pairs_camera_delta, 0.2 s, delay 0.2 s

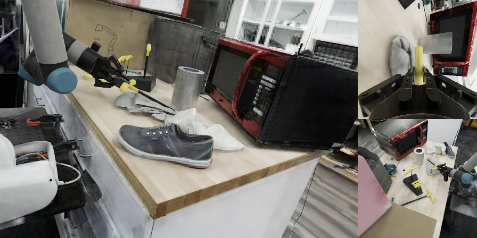R -194 -128 835, 81 51 28, 58 -73 -36, 18. Camera 300, 20 -91 -36

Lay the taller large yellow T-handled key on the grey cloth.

position x=-11 y=-7 z=-2 rotation rx=-0.2 ry=-0.3 rz=+0.3 grip=+11
